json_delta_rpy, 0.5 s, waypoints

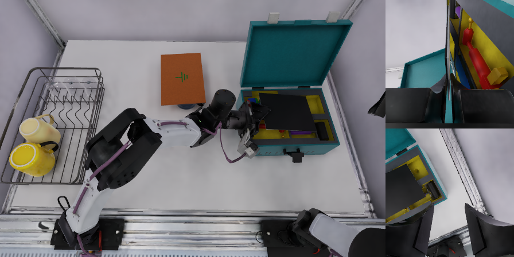R 265 -467 257, 58 -27 -77, -43 -90 -1, 54. L 342 -228 126, 5 -98 -19, -3 19 -98, 4. Camera -1 0 728, 43 0 -90, 1 -100 0

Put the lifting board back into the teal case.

{"right": {"position": {"x": 0.1, "y": 0.0, "z": 0.0}, "rotation": {"roll": 0.0, "pitch": 0.1, "yaw": 0.0}}, "left": {"position": {"x": 0.0, "y": 0.3, "z": 0.5}, "rotation": {"roll": 2.5, "pitch": 0.3, "yaw": -0.5}, "grip": 0.22}}
